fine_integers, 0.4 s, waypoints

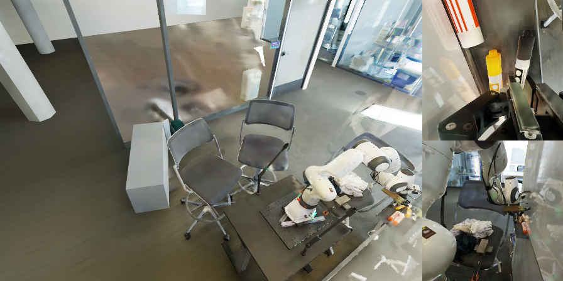R 610 -291 130, 24 -22 -94, 19 97 -18, 15. Camera -1005 -416 1484, 33 67 -66, 90 -44 0
61020,-29095,13011,2371,28534,-2989,1482

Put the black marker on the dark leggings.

60330,-28477,17431,2384,28553,-2972,0
